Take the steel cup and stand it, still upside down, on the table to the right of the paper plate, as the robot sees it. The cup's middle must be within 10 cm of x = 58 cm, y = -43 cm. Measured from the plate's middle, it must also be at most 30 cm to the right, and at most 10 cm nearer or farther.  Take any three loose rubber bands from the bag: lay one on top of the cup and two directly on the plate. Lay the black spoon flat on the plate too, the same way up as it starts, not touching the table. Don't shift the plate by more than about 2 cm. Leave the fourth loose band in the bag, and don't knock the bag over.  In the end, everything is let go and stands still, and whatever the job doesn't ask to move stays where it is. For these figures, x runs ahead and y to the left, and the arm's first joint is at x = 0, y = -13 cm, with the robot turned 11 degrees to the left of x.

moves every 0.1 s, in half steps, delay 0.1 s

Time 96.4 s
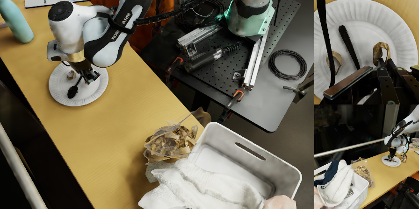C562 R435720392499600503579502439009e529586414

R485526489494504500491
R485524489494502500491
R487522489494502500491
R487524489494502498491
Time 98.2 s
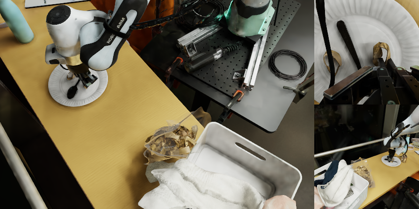C562 R432723390500600500579500438009e526589414

R504498502
R504498502
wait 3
R502498502500500500514
R502498502500500500511
R502496502500500500511
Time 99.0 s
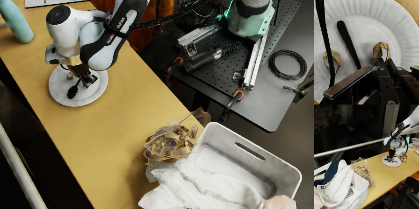C562 R433723390500600500579500439017e526589414

hold
R498472502
R498450502
R504410506500500502509
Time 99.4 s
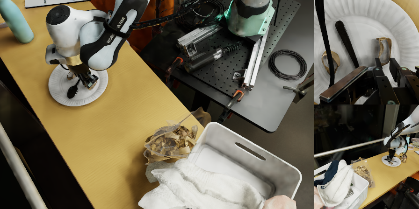C562 R433723390501600500579499438020e527588414

R509378513502500502509
R521362519502500502524
R530362524502502500517
R534384524502502500524
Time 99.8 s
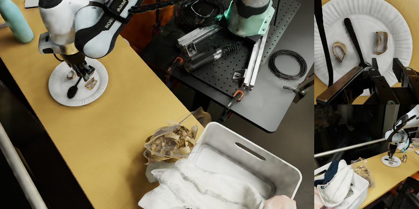C562 R433705391500600499579499439039e532580417

R532408524504504500515
R527438522504504500510
R521456517506504500500
R515470513506504502505
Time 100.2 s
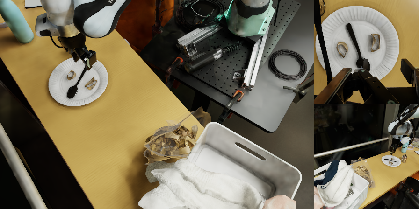C562 R436694393501600498580498440058e537572421

R509478511506504502500
R505484508504504502500
R503488508504504502500
R501490508504504502500
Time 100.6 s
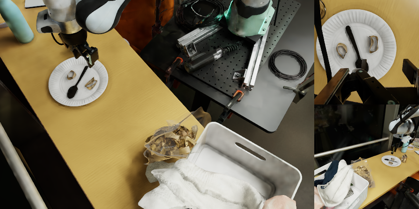C562 R437692393501600498580498440060e539570422

R499490508504504502500
R499490508504504502500
R500490506504504502500
R500492506504504502500
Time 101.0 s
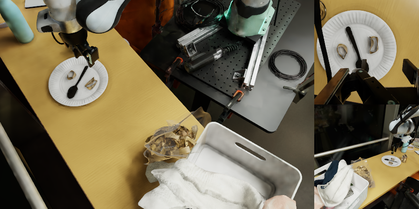C562 R437692394501600499579499439060e539570422

R500494502
hold
hold
hold
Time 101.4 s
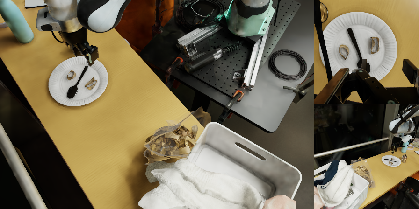C562 R438691394500600500579500438060e540569422

hold
hold
hold
hold
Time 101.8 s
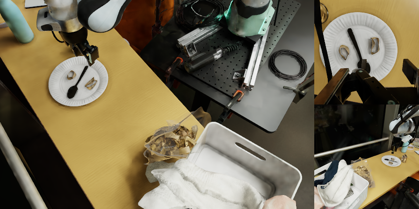C562 R438691394500600500578500438060e540569422

hold
hold
hold
hold
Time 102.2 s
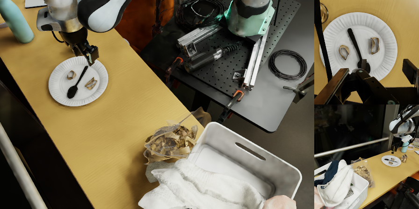C562 R438691394500600500578500438060e540569422

hold
hold
hold
hold
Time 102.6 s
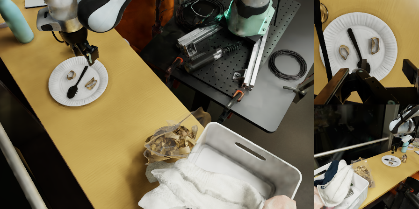C562 R438691394500600500578500438060e540569422

done
